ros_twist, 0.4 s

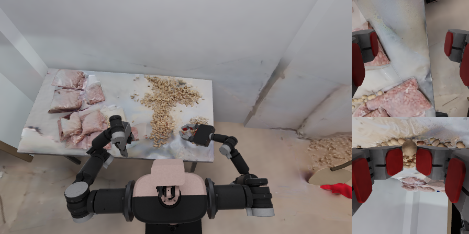R 517 -80 79, 45 71 -54, -87 50 -7, 14. L 381 296 116, 4 6 -100, -96 29 -2, 106. Camera -103 -20 1335, 51 -2 -86, -3 -100 0

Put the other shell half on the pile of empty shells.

right_twist: {linear: {x: 0.015, y: -0.219, z: -0.035}, angular: {x: 0.25, y: 0.05, z: -0.24}}
right_gripper: {position: 0.014}
left_twist: {linear: {x: 0.000, y: 0.000, z: 0.000}, angular: {x: 0.00, y: 0.00, z: 0.00}}
left_gripper: {position: 0.106}
